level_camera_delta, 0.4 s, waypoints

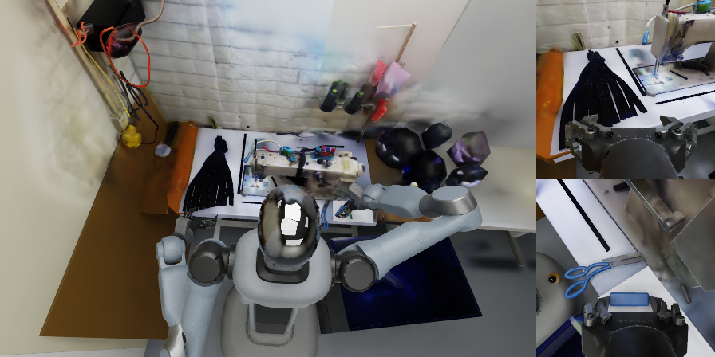R 391 1305 568, -23 96 18, 62 0 78, 67. L -249 1189 511, 27 59 76, 94 1 -34, 103. Camera 1329, 2 87 50, 100 -2 0

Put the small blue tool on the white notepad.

R500509502500500500514
